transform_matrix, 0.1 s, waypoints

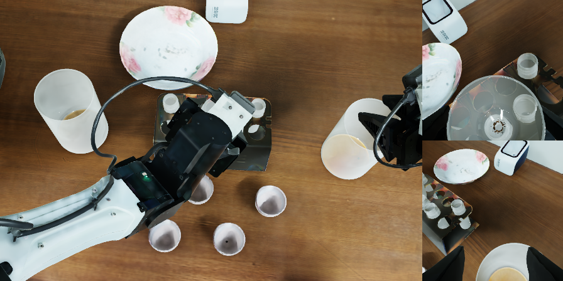R 319 -272 229, 67 55 -50, 61 -79 -4, 48. L 335 -36 154, 77 -35 -53, -54 -81 -24, 66. Camera 4 3 856, 38 -4 -92, 1 -100 4
right matrix: 0.417 0.613 0.672 0.319 0.276 -0.789 0.549 -0.272 0.866 -0.043 -0.498 0.229; gripper: 0.048
left matrix: 0.346 -0.537 0.769 0.335 -0.476 -0.807 -0.350 -0.036 0.809 -0.245 -0.535 0.154; gripper: 0.066

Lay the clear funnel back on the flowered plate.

right matrix: 0.413 0.616 0.671 0.319 0.274 -0.787 0.554 -0.273 0.869 -0.045 -0.493 0.230; gripper: 0.049
left matrix: 0.352 -0.530 0.771 0.333 -0.467 -0.814 -0.346 -0.034 0.811 -0.239 -0.534 0.157; gripper: 0.062
